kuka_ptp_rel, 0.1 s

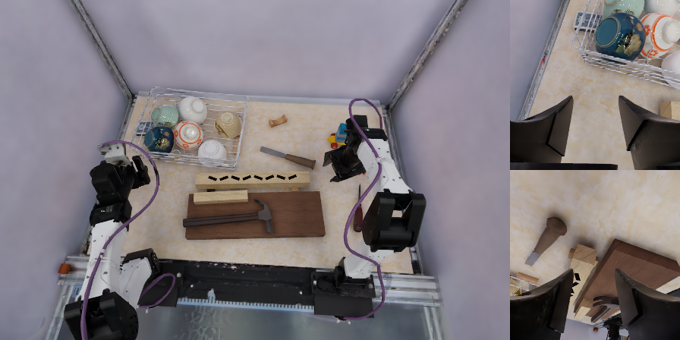R joints 1 100 83 -63 1 68, 351 -271 126, 16 1 -99, -91 -38 -15, 55. L joints 17 49 32 -7 6 0, 298 383 177, 89 18 -43, 21 -98 3, 61. Camera -98 -30 987, 46 2 -89, 5 -100 0

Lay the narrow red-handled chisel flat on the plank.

R: PTP_REL {A1 -1.77, A2 -3.68, A3 -4.61, A4 1.95, A5 0.15, A6 -7.60}
R: GRIP(54.1)
L: GRIP(61.5)
